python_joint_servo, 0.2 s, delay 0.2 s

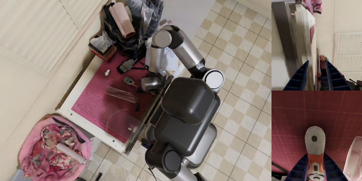R joints 68 -177 -63 -134 128 -57 36, 293 -83 22, 28 3 -96, -8 100 1, 29. L joints 63 20 -25 -86 13 -76 10, 53 243 20, 100 4 0, 0 0 100, 36. Camera 182 133 1205, 9 -15 -99, -85 -52 0
right.servo_j([1.195, -3.090, -1.098, -2.339, 2.226, -0.999, 0.622])
right.gripper.move(0.029)
left.servo_j([1.091, 0.352, -0.437, -1.505, 0.234, -1.333, 0.171])
left.gripper.move(0.036)

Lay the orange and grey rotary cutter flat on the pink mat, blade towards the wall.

right.servo_j([1.202, -3.089, -1.097, -2.340, 2.226, -1.006, 0.623])
right.gripper.move(0.000)
left.gripper.move(0.037)
